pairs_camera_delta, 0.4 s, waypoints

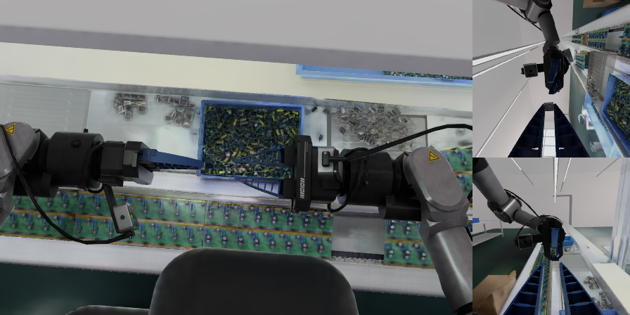R 11 20 929, -100 -6 -8, 4 -98 20, 22. L -63 10 930, 99 7 -8, 6 18 98, 12. Camera 1127, 0 -20 -98

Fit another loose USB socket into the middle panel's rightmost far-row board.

R: position x=-7 y=-2 z=-3 rotation rx=+0.6 ry=-4.2 rz=+2.9 grip=+1 | L: position x=+15 y=+2 z=-5 rotation rx=-1.9 ry=+6.0 rz=-1.2 grip=-5
